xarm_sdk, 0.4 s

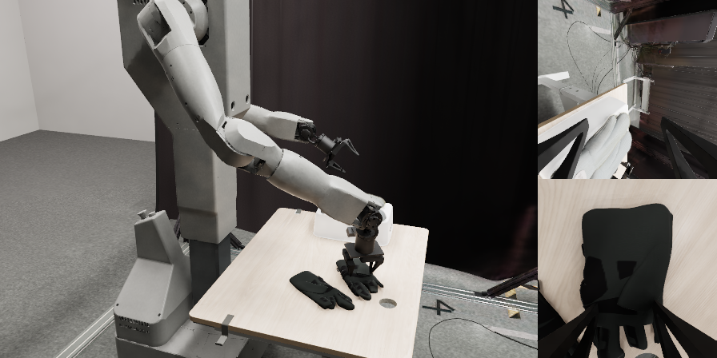R 592 -147 31, -8 16 -98, 86 51 1, 66. L 441 384 203, 84 3 -54, 54 0 84, 89. Base. Camera 782 -1475 813, -33 88 -34, 94 35 0
right.set_servo_cartesian([592.1, -147.0, 30.8, 179.5, -10.3, 120.5])
right.set_gripper_position(619)
left.set_servo_cartesian([440.5, 384.3, 203.3, 122.4, -0.8, 91.3])
left.set_gripper_position(838)
base.move(0.0, 0.0, 0.0)

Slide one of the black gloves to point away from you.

right.set_servo_cartesian([586.0, -138.3, 21.5, 179.7, -10.3, 124.2])
right.set_gripper_position(626)
left.set_servo_cartesian([440.6, 384.4, 203.5, 122.4, -0.8, 91.3])
left.set_gripper_position(847)
